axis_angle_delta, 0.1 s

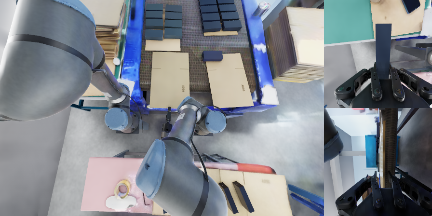R 111 -33 130, 99 -10 1, 1 0 -100, 37. L 81 714 364, 0 0 -100, -9 -100 0, 35. Camera -57 19 911, 22 1 -98, 3 -100 0

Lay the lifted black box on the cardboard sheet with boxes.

right position: -1.2 1.6 5.8; rotation: -0.34 0.35 0.87 4.4; gripper: 7.8
left position: 0.0 0.0 0.0; gripper: 0.0
